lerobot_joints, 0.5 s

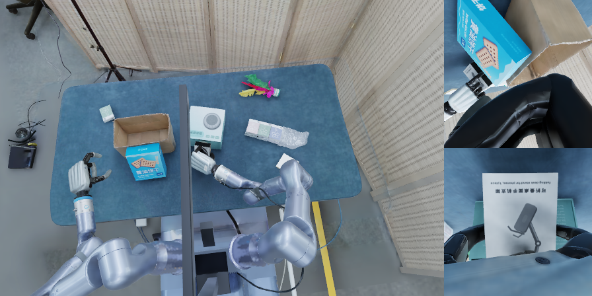R joints 54 -107 7 -76 -77 52 -85, 409 15 70, 69 -16 -71, 23 97 1, 66, tips 1 94 118, -8 151 133, -18 82 83, -34 84 72, -50 83 64. L joints 26 -76 -48 -117 -96 -50 186, 337 379 235, 55 -64 -53, 83 46 31, 55, tips 0 92 120, 17 140 142, 23 81 92, 35 84 69, 52 85 62. Camera 0 -44 1230, 35 -2 -94, -8 -100 -1
{"right_j1.pos": 53.6, "right_j2.pos": -107.2, "right_j3.pos": 7.5, "right_j4.pos": -76.4, "right_j5.pos": -77.4, "right_j6.pos": 52.3, "right_j7.pos": -84.8, "right_grip.pos": 67, "right_thumb_x.pos": 1.4, "right_thumb_y.pos": 94.2, "right_thumb_z.pos": 118.1, "right_index_x.pos": -7.7, "right_index_y.pos": 150.7, "right_index_z.pos": 133.1, "right_middle_x.pos": -17.6, "right_middle_y.pos": 82.1, "right_middle_z.pos": 82.7, "right_ring_x.pos": -33.6, "right_ring_y.pos": 84.0, "right_ring_z.pos": 72.2, "right_little_x.pos": -50.3, "right_little_y.pos": 82.8, "right_little_z.pos": 63.8, "left_j1.pos": 25.8, "left_j2.pos": -75.9, "left_j3.pos": -47.9, "left_j4.pos": -116.6, "left_j5.pos": -96.2, "left_j6.pos": -49.8, "left_j7.pos": 185.7, "left_grip.pos": 53, "left_thumb_x.pos": -0.4, "left_thumb_y.pos": 91.5, "left_thumb_z.pos": 120.4, "left_index_x.pos": 17.0, "left_index_y.pos": 139.9, "left_index_z.pos": 141.7, "left_middle_x.pos": 22.9, "left_middle_y.pos": 80.7, "left_middle_z.pos": 91.6, "left_ring_x.pos": 35.0, "left_ring_y.pos": 84.4, "left_ring_z.pos": 68.6, "left_little_x.pos": 52.3, "left_little_y.pos": 85.4, "left_little_z.pos": 61.6}

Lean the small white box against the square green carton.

{"right_j1.pos": 54.7, "right_j2.pos": -109.0, "right_j3.pos": 6.5, "right_j4.pos": -72.2, "right_j5.pos": -80.0, "right_j6.pos": 53.0, "right_j7.pos": -84.4, "right_grip.pos": 21, "right_thumb_x.pos": 1.3, "right_thumb_y.pos": 94.0, "right_thumb_z.pos": 118.2, "right_index_x.pos": -7.8, "right_index_y.pos": 150.5, "right_index_z.pos": 133.1, "right_middle_x.pos": -17.6, "right_middle_y.pos": 82.1, "right_middle_z.pos": 82.7, "right_ring_x.pos": -33.6, "right_ring_y.pos": 84.0, "right_ring_z.pos": 72.2, "right_little_x.pos": -50.3, "right_little_y.pos": 82.8, "right_little_z.pos": 63.8, "left_j1.pos": 25.8, "left_j2.pos": -75.9, "left_j3.pos": -47.9, "left_j4.pos": -116.6, "left_j5.pos": -96.2, "left_j6.pos": -49.8, "left_j7.pos": 185.7, "left_grip.pos": 60, "left_thumb_x.pos": -0.5, "left_thumb_y.pos": 92.4, "left_thumb_z.pos": 119.6, "left_index_x.pos": 17.1, "left_index_y.pos": 139.4, "left_index_z.pos": 141.7, "left_middle_x.pos": 22.9, "left_middle_y.pos": 80.7, "left_middle_z.pos": 91.6, "left_ring_x.pos": 35.0, "left_ring_y.pos": 84.4, "left_ring_z.pos": 68.6, "left_little_x.pos": 52.3, "left_little_y.pos": 85.4, "left_little_z.pos": 61.6}
